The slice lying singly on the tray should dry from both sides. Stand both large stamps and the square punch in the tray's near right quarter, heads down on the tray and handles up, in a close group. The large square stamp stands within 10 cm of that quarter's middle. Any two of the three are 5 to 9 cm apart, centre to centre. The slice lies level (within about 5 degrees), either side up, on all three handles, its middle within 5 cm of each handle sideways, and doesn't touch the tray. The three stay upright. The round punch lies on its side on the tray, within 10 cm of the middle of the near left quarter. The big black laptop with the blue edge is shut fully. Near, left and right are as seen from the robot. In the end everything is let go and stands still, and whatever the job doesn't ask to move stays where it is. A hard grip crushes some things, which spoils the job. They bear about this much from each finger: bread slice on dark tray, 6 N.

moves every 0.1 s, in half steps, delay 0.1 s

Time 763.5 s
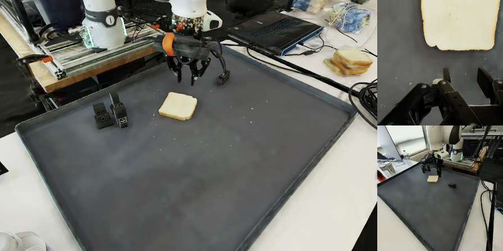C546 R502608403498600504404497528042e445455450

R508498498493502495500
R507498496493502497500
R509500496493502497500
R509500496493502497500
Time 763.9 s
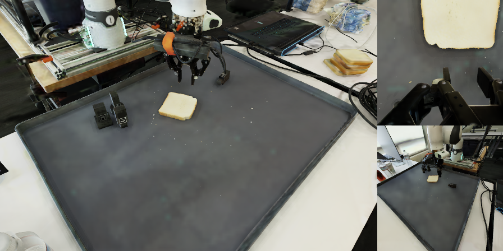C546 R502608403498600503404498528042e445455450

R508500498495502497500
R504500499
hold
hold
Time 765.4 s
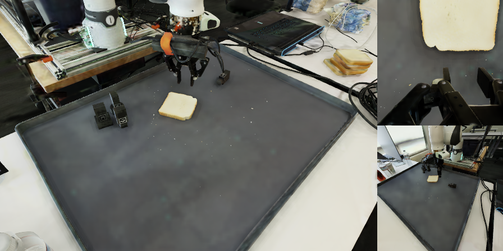C546 R500610403500600500404500529042e445455449

R498536492
R500536492
R502534491
R502530489
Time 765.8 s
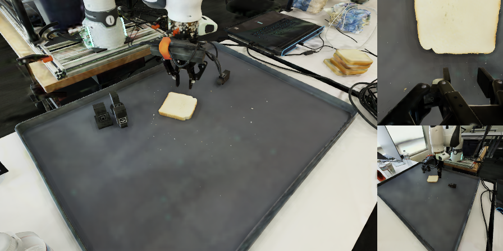C546 R500613403500600500404500529042e446457447

R504530489
R504530489
R506528488
R506524488
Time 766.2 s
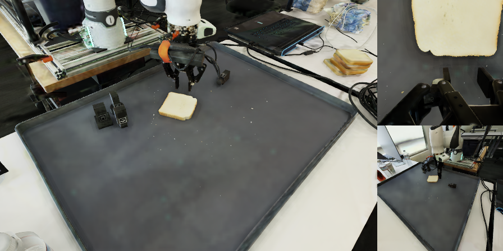C546 R499615403500600500404500528042e447458446

R506520488
R508516488
R508514488
R508514490
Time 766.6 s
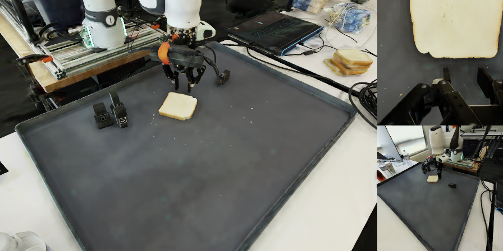C546 R499616403500600500404500529042e448458444

R507510494
R505506497
hold
hold
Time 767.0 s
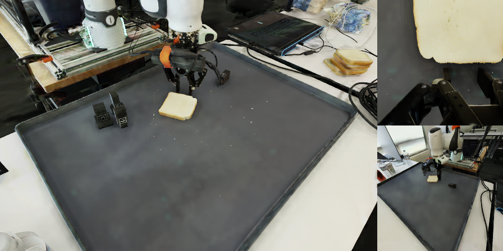C546 R500618402500600501404500529042e449460443

hold
R498496500
R497498503
R497498503
R497498503
R497498503
R497498503
R497498503
R497500503
R497504503
R495504497
R494504491
R495504485
R494504481
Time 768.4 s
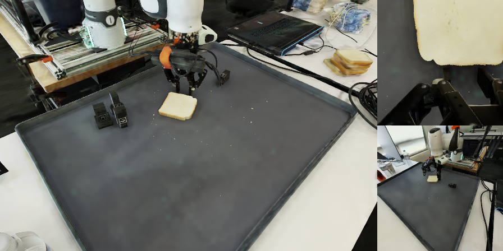C546 R500618401500600500404499529042e449460443

R495506477
R495506470
R496506464
R495508462500498500500
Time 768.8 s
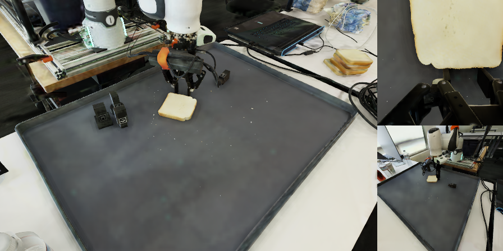C546 R499618399500600500405500531042e449460442

R493508461
R494510463502498500500
R494510463
R494510463502498502500
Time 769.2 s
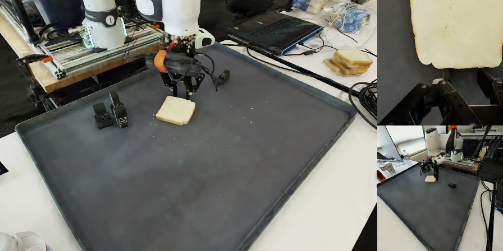C546 R497618394500600499405500532042e449461441

R494508464
R494508466504498501500
R492508467
R491506467
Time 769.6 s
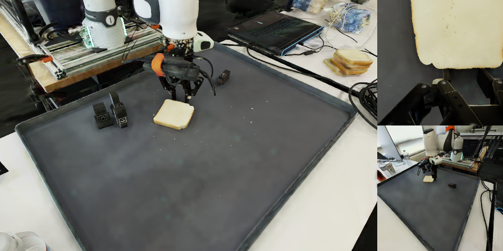C546 R497618390500600498406501533042e448462439

R491506467504498501500
R493506469
R493506471507500503500
R491506471507498503500
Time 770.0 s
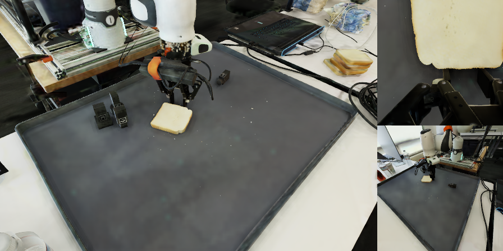C546 R495618385500600498406501534042e448462437

R491506469507498503500
R491506469506498501500
R491506471
R493508471506500501500
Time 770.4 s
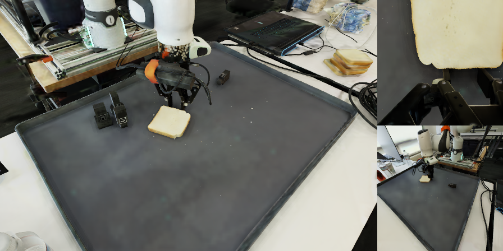C546 R494618381500600498406501535042e447463436

R494508473
R494506473
R494506473506500501500
R494506473
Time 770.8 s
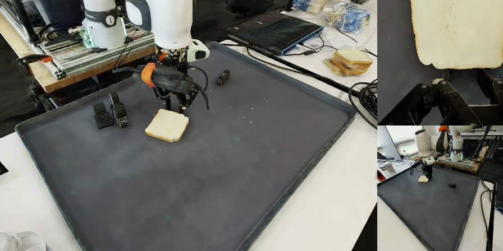C546 R493618378500600498407501537042e447464434

R494506473506500501500
R494506473506500501500
R492506473506500501500
R492506473506500501500
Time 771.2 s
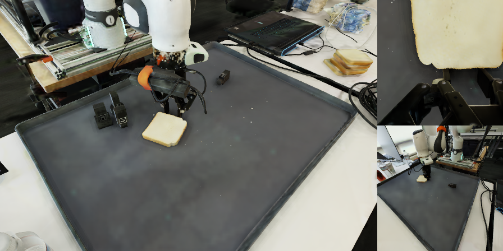C546 R492618374500600497408501538042e446465433

R492506473506500501500
R492506473506500501500
R494506473508500500500
R494506473508500500500
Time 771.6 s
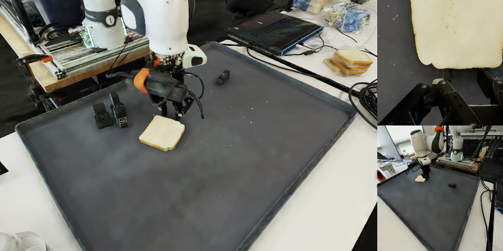C546 R490618370499600497408500540042e446465432

R494506473508500498500
R494508473508500498500
R494508475508502498500
R495508477508502498500
